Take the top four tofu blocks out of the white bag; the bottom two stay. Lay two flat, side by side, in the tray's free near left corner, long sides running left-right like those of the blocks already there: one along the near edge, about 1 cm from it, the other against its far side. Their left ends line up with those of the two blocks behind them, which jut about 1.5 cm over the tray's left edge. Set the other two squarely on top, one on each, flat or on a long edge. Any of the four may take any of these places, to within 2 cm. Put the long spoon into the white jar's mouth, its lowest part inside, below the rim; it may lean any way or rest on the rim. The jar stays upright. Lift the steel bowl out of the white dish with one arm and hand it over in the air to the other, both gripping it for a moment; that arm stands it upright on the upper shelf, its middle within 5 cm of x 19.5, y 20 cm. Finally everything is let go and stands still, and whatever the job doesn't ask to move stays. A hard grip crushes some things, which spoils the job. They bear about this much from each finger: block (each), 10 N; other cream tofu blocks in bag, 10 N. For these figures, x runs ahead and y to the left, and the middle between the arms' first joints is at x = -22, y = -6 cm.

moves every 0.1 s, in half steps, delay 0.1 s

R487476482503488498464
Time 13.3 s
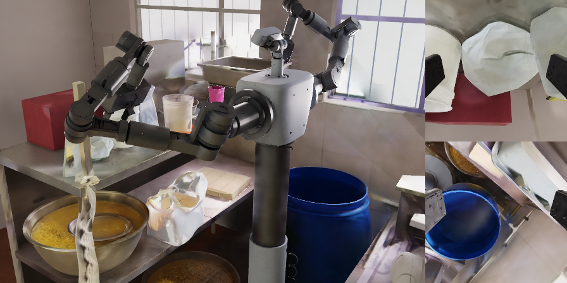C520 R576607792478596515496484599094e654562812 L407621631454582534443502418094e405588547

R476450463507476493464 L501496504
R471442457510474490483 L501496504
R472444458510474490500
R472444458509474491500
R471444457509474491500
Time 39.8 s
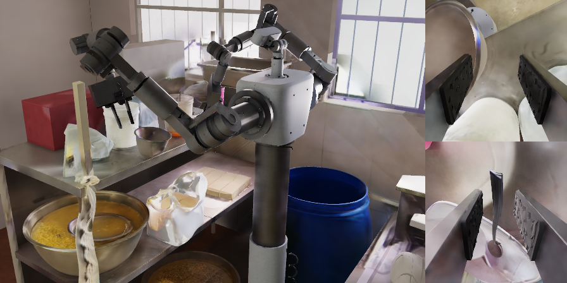C520 R490650764472590533500534406024e559552793 L417627645528595490416520449040e425542582

R500500500500500500488
R500500500500500500490
R500500500500500500492
R500500500500500500495
R500500500500500500495
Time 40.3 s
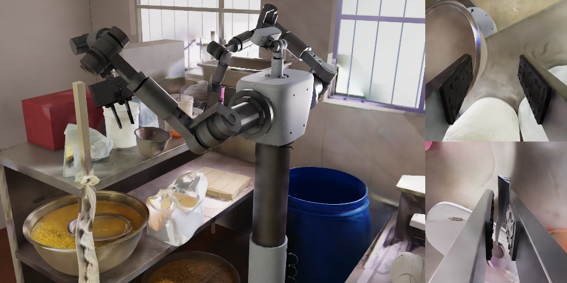C520 R490650764472590533499534406008e559552793 L417627645528595490416520449040e425542582

R500500500500500500495
R500500500500500500495
R500500500500500500504
hold
hold
hold
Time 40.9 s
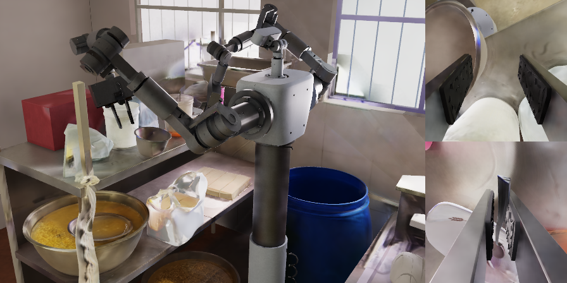C520 R490650764472590533499534406008e560551793 L417627645528595490416520449040e425542582

R500456500
R500410500
R495394496
R493396490
R491396487
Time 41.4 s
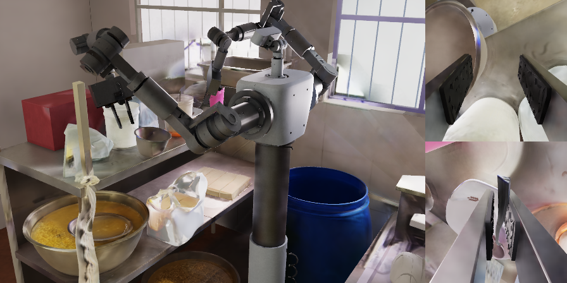C520 R489633763472590533500534406008e565545791 L417627645528595490416520449040e425542582

R491396487
R491398487
R491398487
R496442491
R500486497
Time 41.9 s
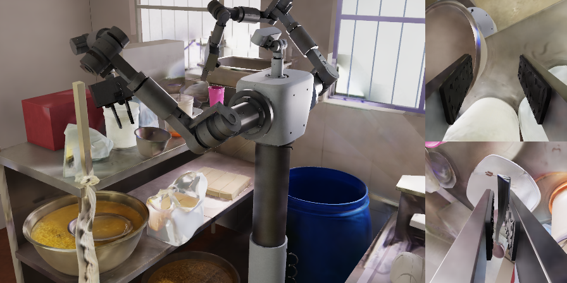C520 R487606760471590533500534406008e569536784 L417627645528595490416520449040e425542582

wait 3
R499500498e500500500
R496500498498504504500e500500500
R494498495496508505500e500500500
R491496491494510505500e496500498
R490494490490514507500e497502500
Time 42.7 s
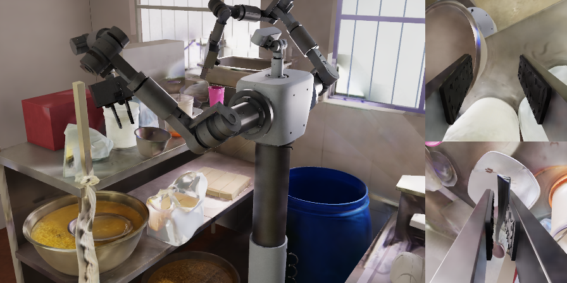C520 R486604759470590532495533406008e569535783 L417627645528595490416520449040e425542582

R487494485488518511500e497502500
R485492483487520512500e496500498
R484490482487522512500e495502496
R480490480485526513500e492502496
R478488476481528514500e495502496
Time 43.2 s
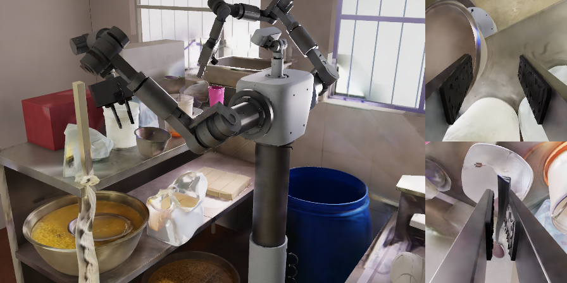C520 R483602755466590528474519405008e568535782 L417627645528595490416520449040e425542582

R478486474479530515500e496502498
R478486474476532515500e493502497
R476484473476534515500e493502497
R474482472475536516500e492502496
R475480469472536516500e493502497
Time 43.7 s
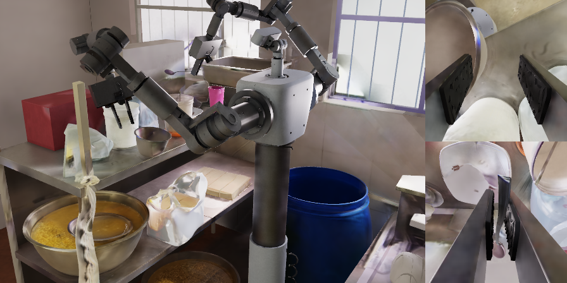C520 R476598748460590519444493417008e567536782 L417627645528595490416520449040e425542582

R475478469471538514500e492502496
R472478468469538512500e491502494
R472478468468538513500e492502496
R475476469468540513500e493502497
R475474469467540512500e492502496
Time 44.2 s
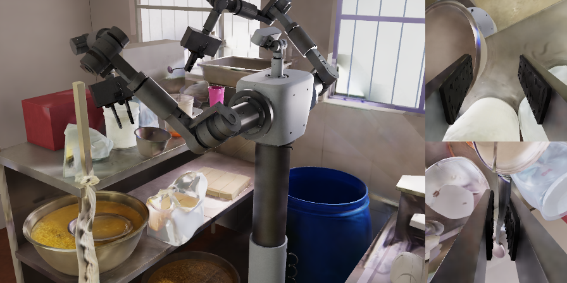C520 R469592740453588509421463450008e565537781 L417627645528595490416520449040e425542582

R474472467464540511500e492502496
R474472467463540510500e492502496
R475472469463540507500e491502494
R476470470462540505500e491502494
R476470470462538505500e492504496
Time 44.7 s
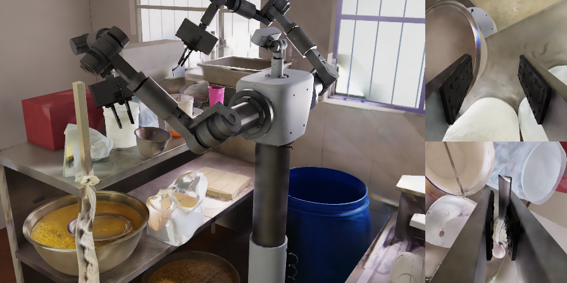C520 R462583730446584496416446506008e563537779 L417627645528595490416520449040e425542582

R477470472462536505500e493504497
R479470471464536504500e492502496
R478470474464536501500e493502493
R480470475464534501500e494502495
R482472476464532501500e494504499
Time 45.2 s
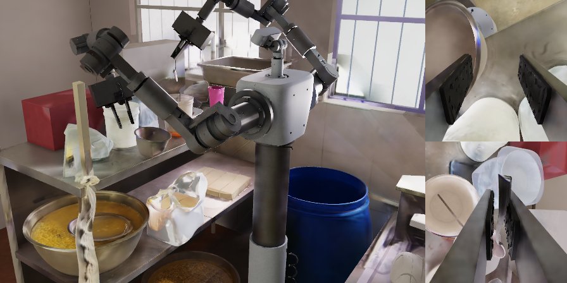C520 R456576724441580488427453549008e561538778 L417627645528595490416520449040e425542582

R484472477466530500500e494504499
R483472480467528499500e496502498
R484474482467526499500e496502498
R487476482470524500500e497502500
R488478484474520499500e496502498
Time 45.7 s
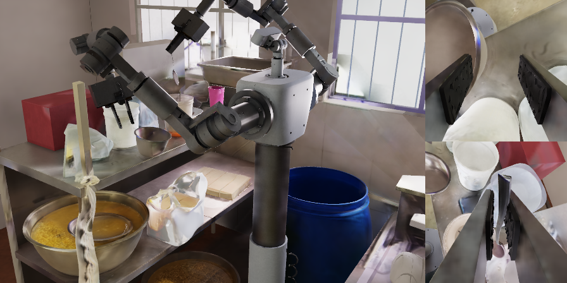C520 R452567718436574479447477581008e560539778 L417627645528595490416520449040e425542582

R488478487476518498500e496502498
R490480490476518498500e497502500
R493484490479514498500e498502501
R494488492484512499500e497502500
R495490494489510498500e498500497
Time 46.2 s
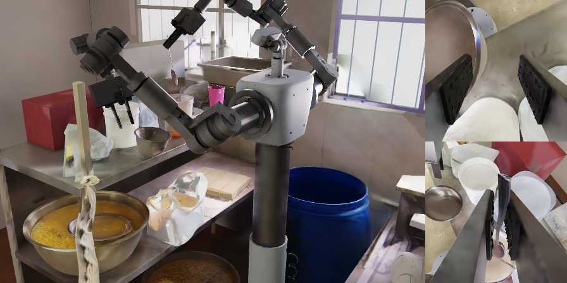C520 R449562715433570474460496591008e559539777 L417627645528595490416520449040e425542582

R496492495492506499500e499500498
R496496498494504499500e500500500
Re500500500
hold
hold
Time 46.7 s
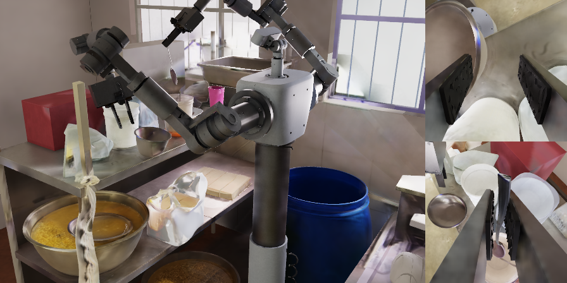C520 R449561714433569473462500593008e558541779 L417627645528595490416520449040e425542582

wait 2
R494520505e498508511
R481576521501500502500e493532537
R475644530504498502500e490558564
R486686528503494500500e489576577
R509696513499490498500e494582576
R527670500498490497500e497574564
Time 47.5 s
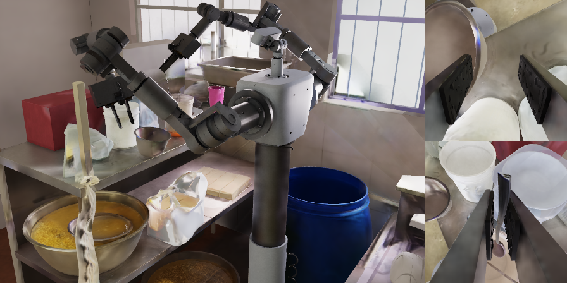C520 R445593718433569472459498591008e557551789 L417627645528595490416520449040e425542582

R526608496498492497500e499548540
R512542496e502520516
R502506499
hold
hold
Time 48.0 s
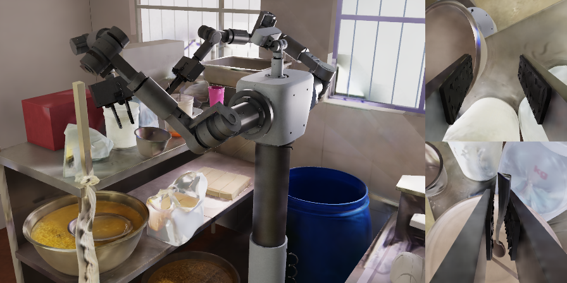C520 R449614718436570468455500589008e556561798 L417627645528595490416520449040e425542582

hold
R500500500500500500523
R500500500500500500523
R500500500500500500509
hold
hold
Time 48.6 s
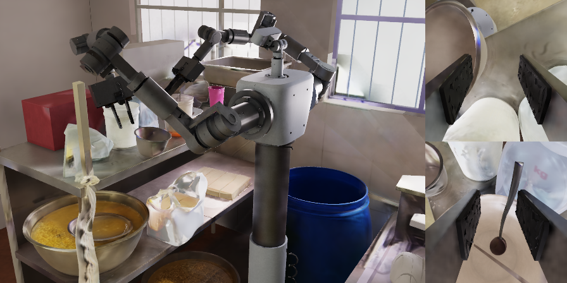C520 R449614718436570468455500589030e556561798 L417627645528595490416520449040e425542582

hold
hold
hold
R523466511
R544430523
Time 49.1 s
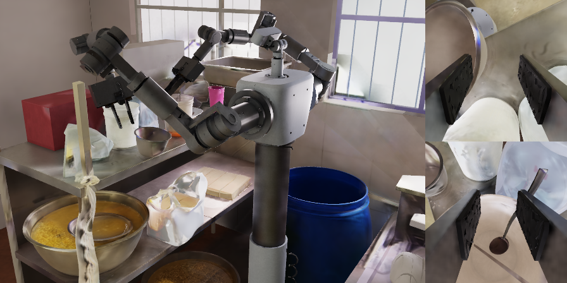C520 R450612718436570468455500589030e557560798 L417627645528595490416520449040e425542582

R550418528
R552420527
R528454514
R505488504
hold
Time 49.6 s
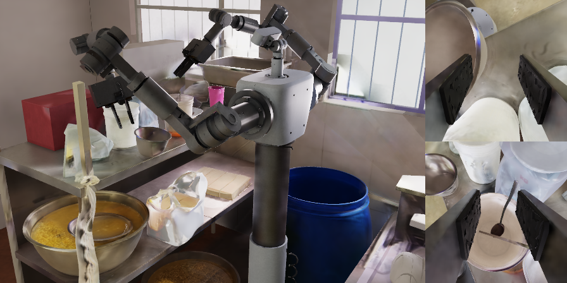C520 R460595724435569468456500590030e569553801 L417627645528595490416520449040e425542582

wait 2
R513500511e515494504
R548504542506504495500e555474514
R595510579510510490500e607452521
R641512605509514486500e658442524
R677516614504518482500e697450520
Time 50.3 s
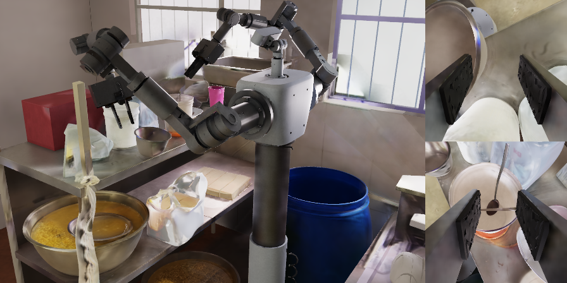C520 R475598735439575474459498591030e585548804 L417627645528595490416520449040e425542582

R702522601494522482500e721472512
R712532574484522482500e730502504
R705538537474520484500e717532496
R682538499469516488500e692556492
R647534475470510492500e653566490
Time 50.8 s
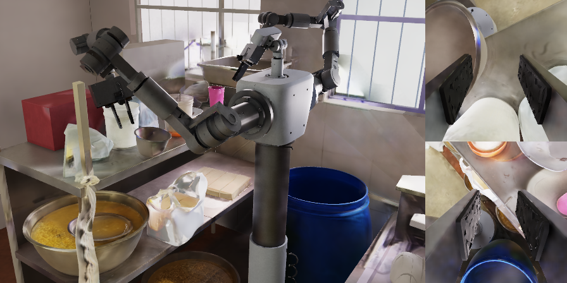C520 R529608753449582474477516596030e639545806 L417627645528595490416520449040e425542582

R605528468472506496500e610562492
R557514476482502499500e562542497
R520502490493500500500e522516499
hold
hold
